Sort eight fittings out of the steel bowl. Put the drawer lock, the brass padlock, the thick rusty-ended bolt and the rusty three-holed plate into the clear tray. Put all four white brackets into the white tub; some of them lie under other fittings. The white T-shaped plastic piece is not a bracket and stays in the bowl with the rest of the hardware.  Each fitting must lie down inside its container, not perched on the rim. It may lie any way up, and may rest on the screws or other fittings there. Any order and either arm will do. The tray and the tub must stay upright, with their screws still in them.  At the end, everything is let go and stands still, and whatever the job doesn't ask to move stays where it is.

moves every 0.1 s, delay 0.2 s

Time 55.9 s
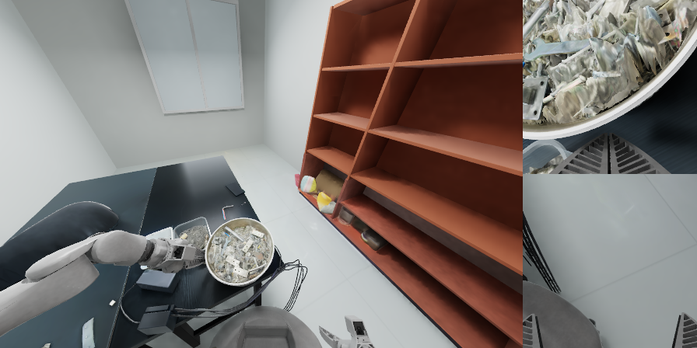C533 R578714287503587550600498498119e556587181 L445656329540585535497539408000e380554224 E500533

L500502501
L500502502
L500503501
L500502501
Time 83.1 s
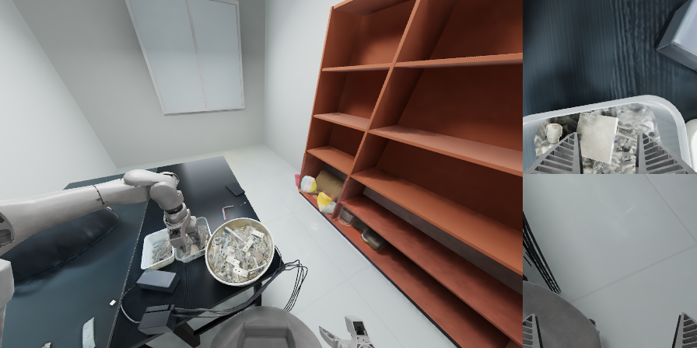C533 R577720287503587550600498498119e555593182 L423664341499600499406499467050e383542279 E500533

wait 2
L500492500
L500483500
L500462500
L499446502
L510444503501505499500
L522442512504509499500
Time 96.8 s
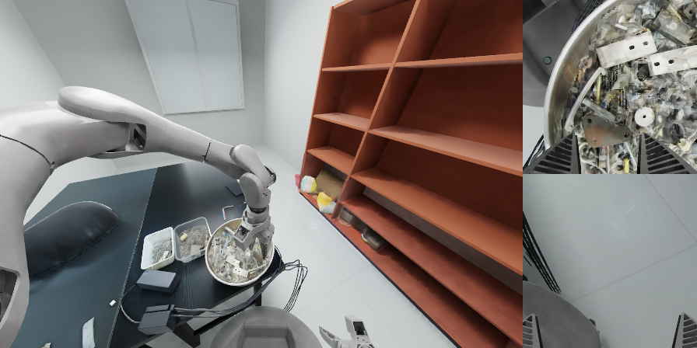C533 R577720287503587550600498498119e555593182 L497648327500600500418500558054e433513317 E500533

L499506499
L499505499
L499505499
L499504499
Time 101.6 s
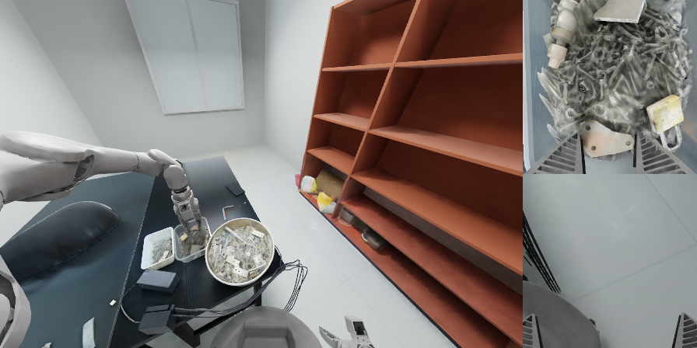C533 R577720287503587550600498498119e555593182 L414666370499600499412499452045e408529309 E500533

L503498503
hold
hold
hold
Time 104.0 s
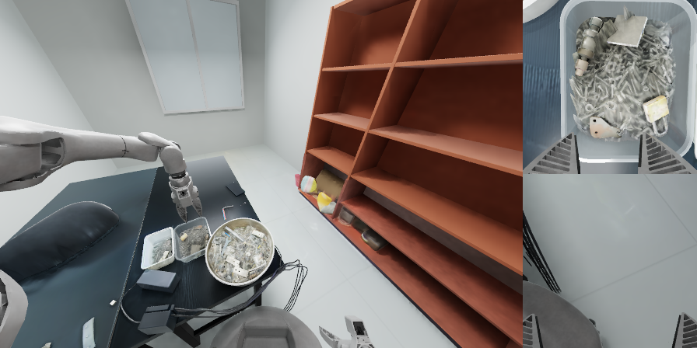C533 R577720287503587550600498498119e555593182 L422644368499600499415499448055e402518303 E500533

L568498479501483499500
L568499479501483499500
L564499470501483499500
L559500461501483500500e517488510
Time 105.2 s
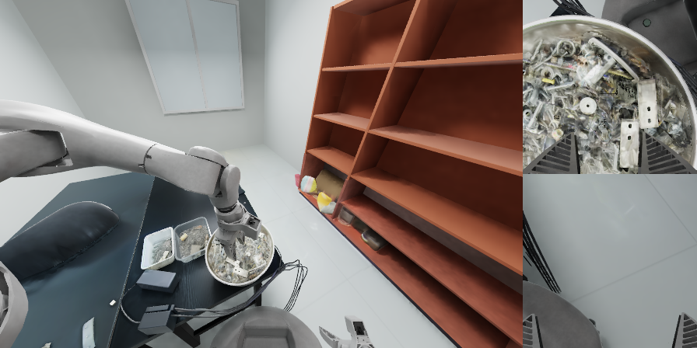C533 R577720287503587550600498498119e555593182 L479641321503600504465505406055e409515307 E500533

L501512489
L498505497
L497502497
L497501498
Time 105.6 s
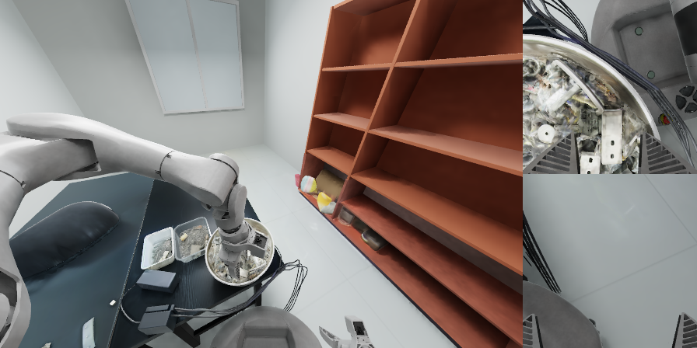C533 R576720287503587550600498498119e555593182 L482646312501600503470503405055e415520311 E500533

L497501498
L497501498
L498501498
hold
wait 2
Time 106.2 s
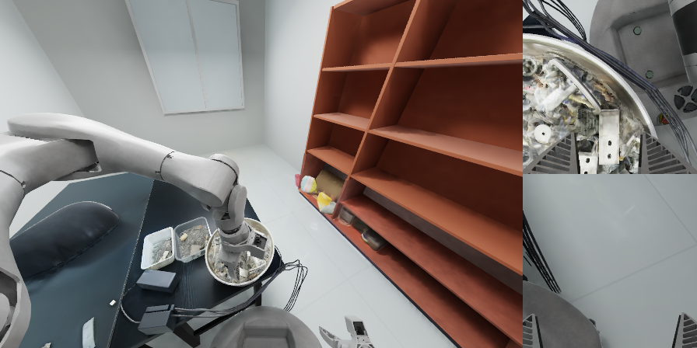C533 R576720287503587550600498498119e555593182 L481646312501600503470503405055e415520311 E500533

L498504499500500500476
L497507499500500500476
L499508501501500499489
L502508502e507489502
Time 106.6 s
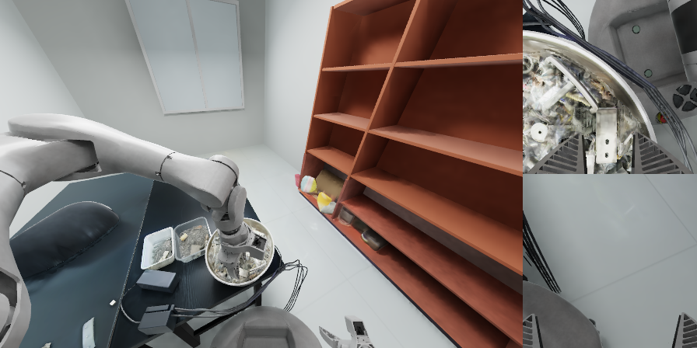C533 R576720287503587550600498498119e555593182 L480648311500600502471502404028e415520312 E500533

L502507501e511484503
L506501507
L504501505
L502503501
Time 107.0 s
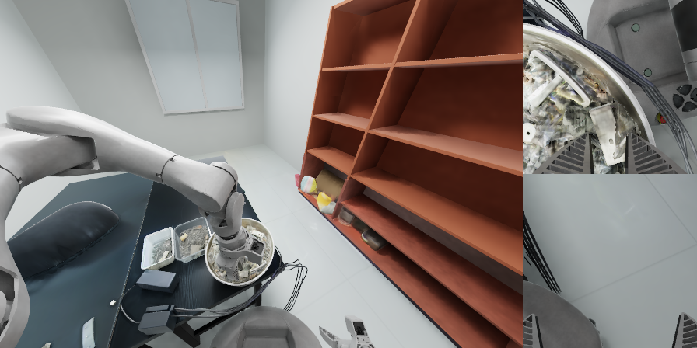C533 R576720287503587550600498498119e555593182 L480651311501600503471503404030e416518312 E500533

L502503501e512486502
L503503501e515482503
L500500500500500500500
L500500500
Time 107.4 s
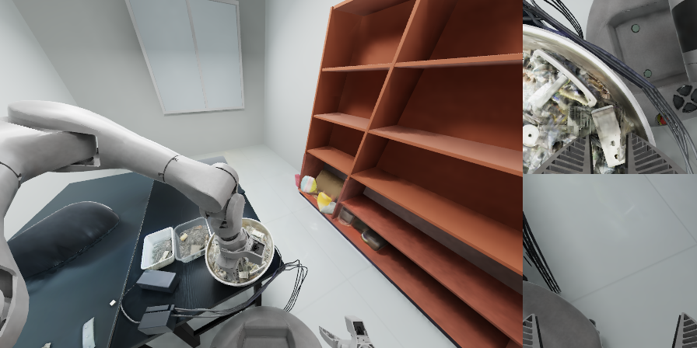C533 R577720287503587550600498498119e555593182 L480652310501600502471502404030e418516312 E500533

L499502498
hold
L500501503
L501501505
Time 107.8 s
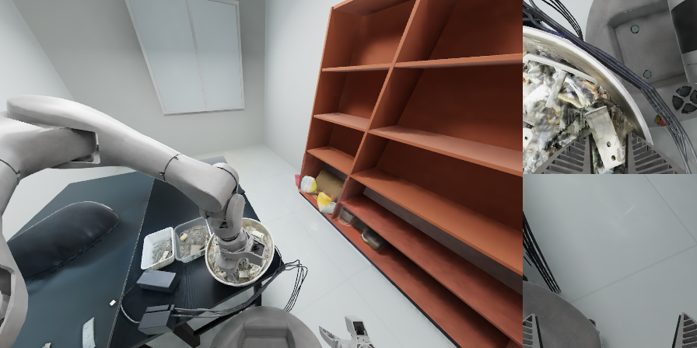C533 R577720288503587550600498498119e555593182 L480652310501600502471502404030e419515312 E500533

L502500506e511487502
L502500507502501500500e514483502
L500500500500500500500
L500500500
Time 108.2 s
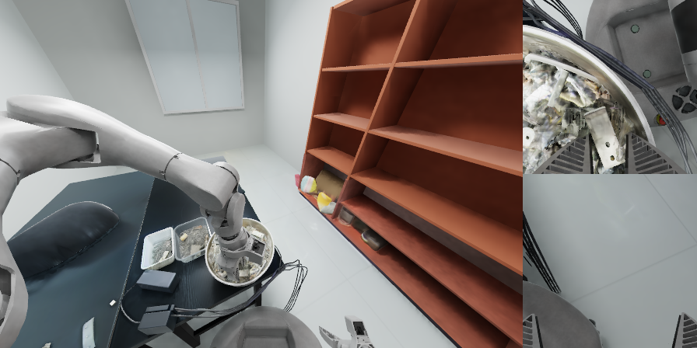C533 R577720287503587550600498498119e555593182 L480652310501600501471502404030e419514312 E500533

hold
L501500500
L501498501
hold
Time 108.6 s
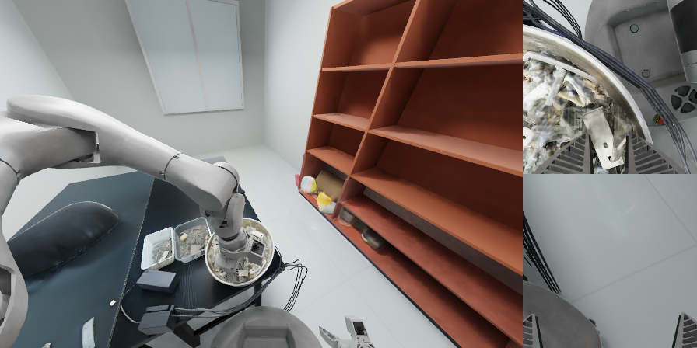C533 R577720287503587550600498498119e555593182 L480652310501600502471502404030e419514312 E500533

L501499500500500500469
L501499500500500500469
L501498502500500500485
L500498502
L501498502
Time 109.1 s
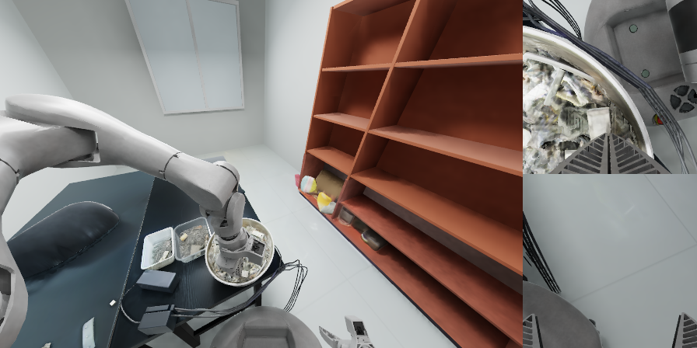C533 R577720287503587550600498498119e555593182 L480651310500600501471501404000e419514312 E500533

L501499502
hold
L501500501
L501500501
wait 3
L500495503501501499500
L498491506
L496490506501501499500
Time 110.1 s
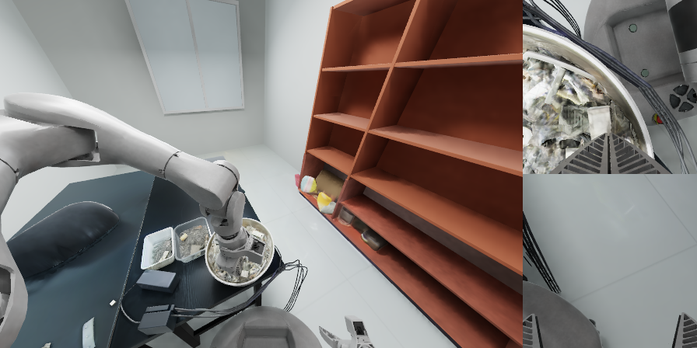C533 R577720287503587550600498498119e555593182 L480650310501600502471502404000e418512312 E500533

L496489506502501500500e504474493
L498493503e507479496
L502495504
hold
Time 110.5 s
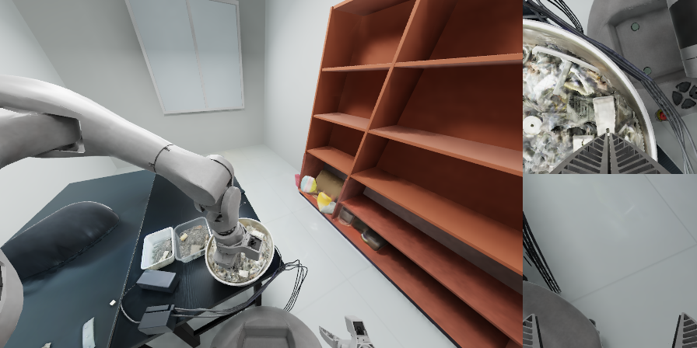C533 R577720287503587550600498498119e555593182 L478646312501600504470504405000e418508310 E500533

hold
hold
hold
hold
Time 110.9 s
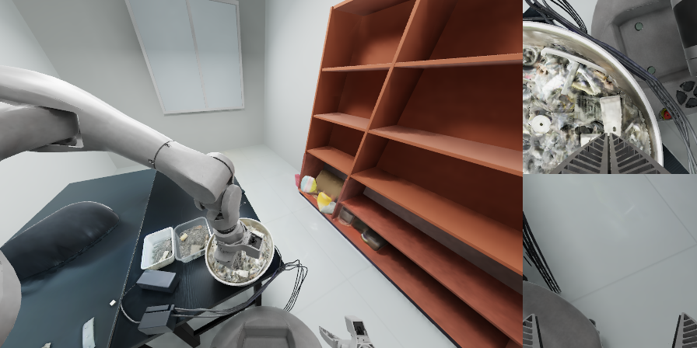C533 R577720287503587550600498498119e555593182 L478646312501600504470504405000e419506309 E500533

hold
hold
L504501499496496500527
L509502498492493501527
L512503498490492502520e523495509
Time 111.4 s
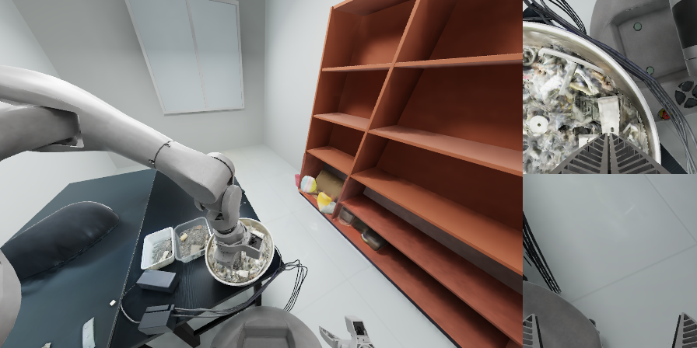C533 R577720287503587550600498498119e555593182 L479646312501600502472502404007e420506310 E500533

L512503497490492502500e527494509
L507505500495496501500
L502508500
L499506498
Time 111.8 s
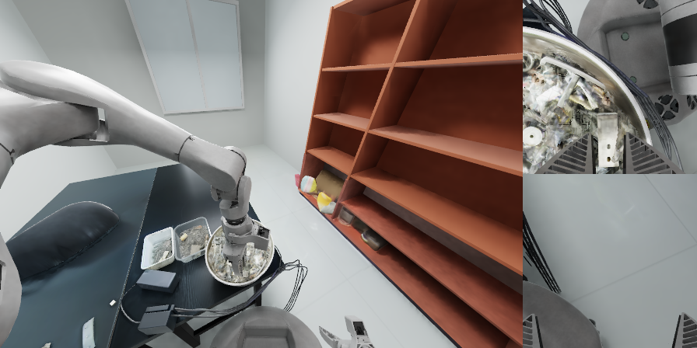C533 R577720287503587550600498498119e555593182 L483647312499600491481491402026e426505312 E500533

L499503500e505498501
L499502501e505497501
hold
hold
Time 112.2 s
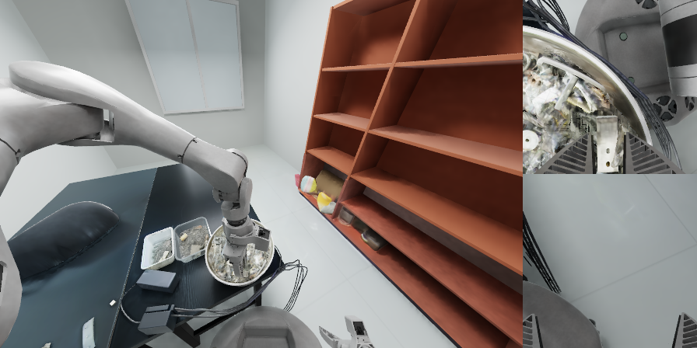C533 R576720287503587550600498498119e555593182 L483649311499599490481490402026e428505313 E500533

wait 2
L499502499
L499503499
L500503499
L500503499499500501500e507497501
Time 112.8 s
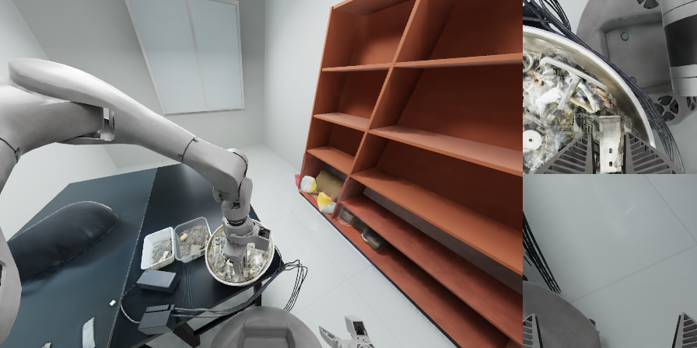C533 R576720287503587550600498498119e555593182 L482649311499600490481490402026e429504313 E500533

L500503500e508496501
L501501501
L501502500
L501503500
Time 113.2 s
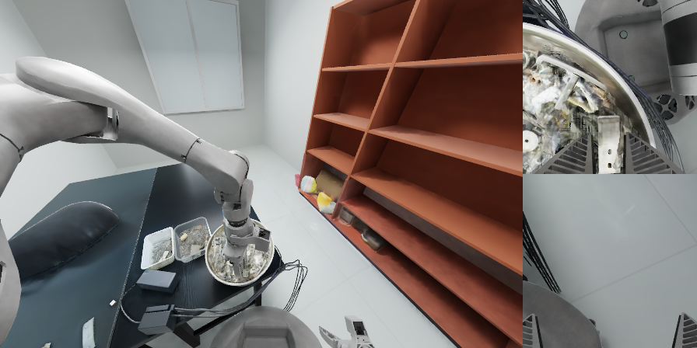C533 R576720287503587550600498498119e555593182 L482650311498599489481489402026e430504313 E500533

L500503499
L500503499
L500503499
L501503499e504497500
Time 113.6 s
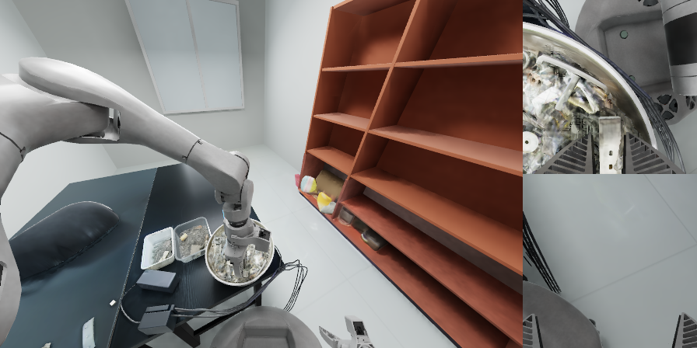C533 R576720287503587550600498498119e555593182 L482651311498599489481489402026e431504313 E500533

L501503500e504496500
L501501501
L500501501
L501502500
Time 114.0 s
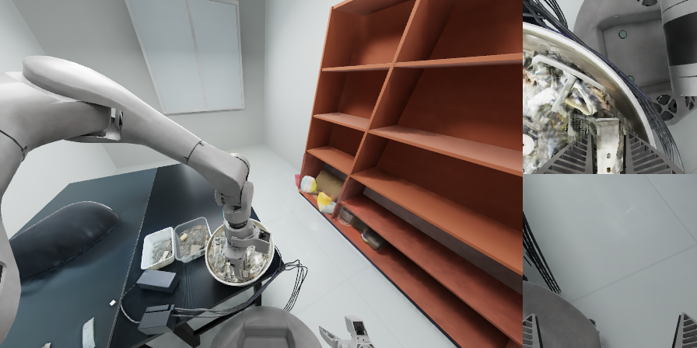C533 R576720287503587550600498498119e555593182 L482652311498599489481489402026e432504313 E500533

L501502500
hold
hold
hold
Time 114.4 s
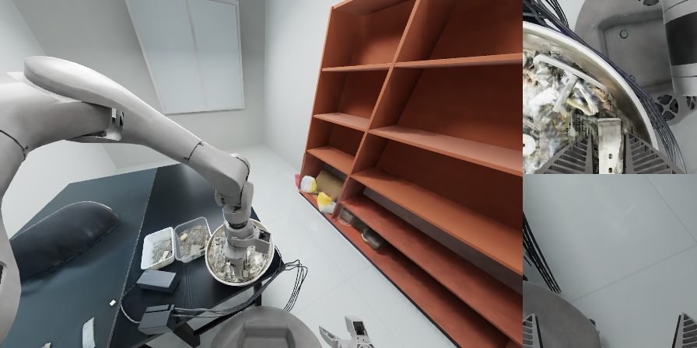C533 R576720287503587550600498498119e555593182 L482652311498599490481489402026e432504314 E500533

hold
L500501500
L500502499
L500502499
L500500500
hold
L500499500
L500498500
hold
L500499500500500500473
L500499499500500500473
L500499499500500500482
L500499501500500500482
L500500501500500500482
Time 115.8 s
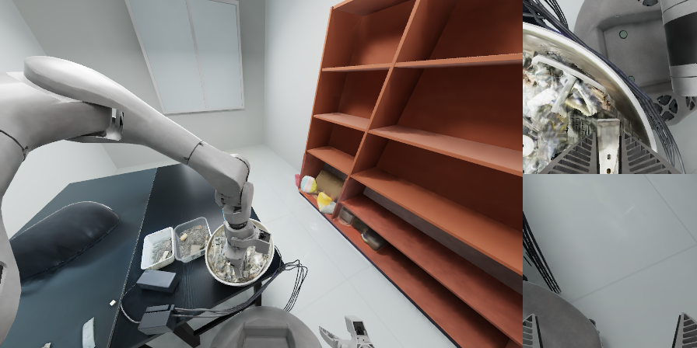C533 R576720287503587550600498498119e555593182 L482652310498599489481489402018e432504313 E500533

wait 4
L500491502
L500483503
L498469505
L496459506
L483469525
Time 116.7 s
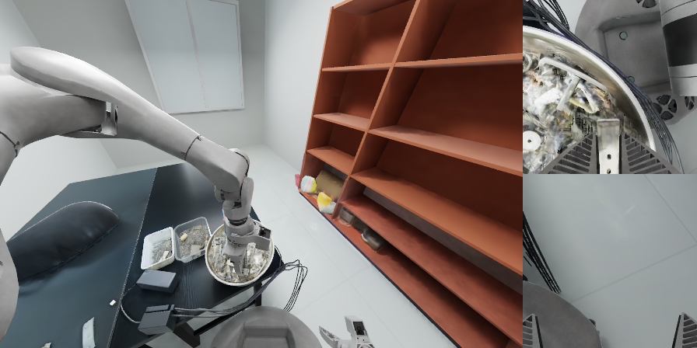C533 R576720287503587550600498498119e555593182 L483647311498599489481489402018e431501312 E500533

L471483543502500500490
L464493554503499499490
L463496558503499499490
L457498554
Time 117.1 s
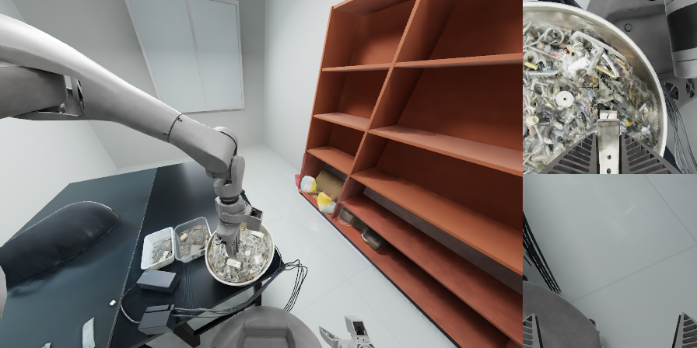C533 R577720287503587550600498498119e555593182 L474638322497599490481490402018e425494306 E500533

L452498550502500499490
L445498539502500498490
L439498531503500498490
L436498525
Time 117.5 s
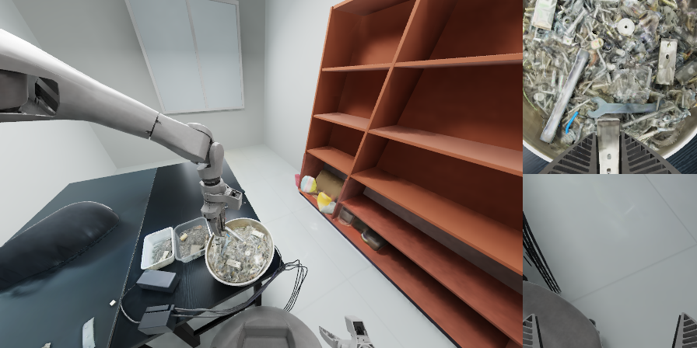C533 R577720287503587550600498498119e555593182 L453637345498600493481493402018e416494302 E500533

L436498523502499499490e467513482
L434498514e464514477
L432501502502499499490
L432500492
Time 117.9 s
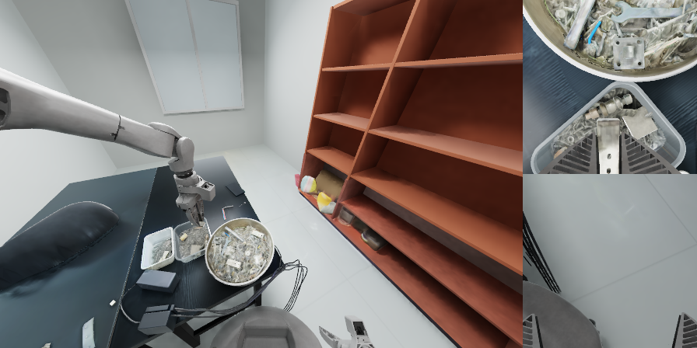C533 R577720287503587550600498498119e555593182 L429637353498600496480496402018e405497295 E500533

L434498488502500498490
L438501487503500498490e466520460
L441505487503499498490e470524463
L460528489
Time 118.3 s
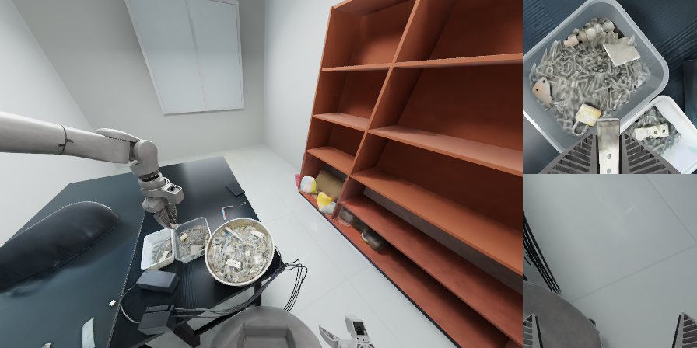C533 R577720287503587550600498498119e555593182 L398637350498600499480498402018e391503283 E500533

L476547494
L489556493
L495556493e503527521
L500542494e503523515
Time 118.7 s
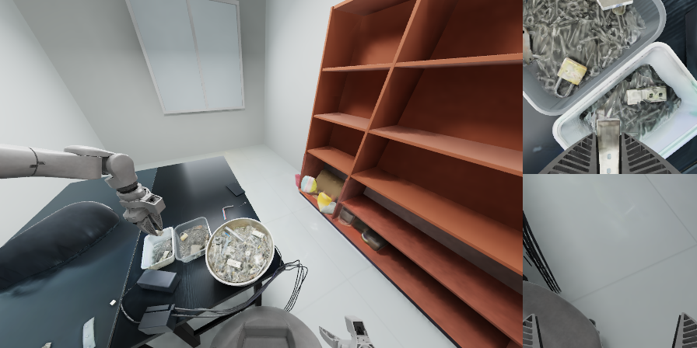C533 R577720287503587550600498498119e555593182 L386652348500600501482501402018e386512280 E500533

L499534488
L499517493
L501506498
L502501501
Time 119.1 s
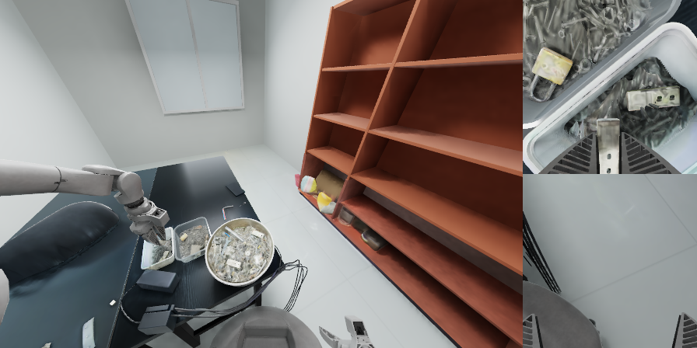C533 R577720287503587550600498498119e555593182 L385664347500600500482500402018e387518285 E500533

L502500501
L502500501
L502500501
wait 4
L500500500500500500514
L500500500500500500512
L500500500500500500511
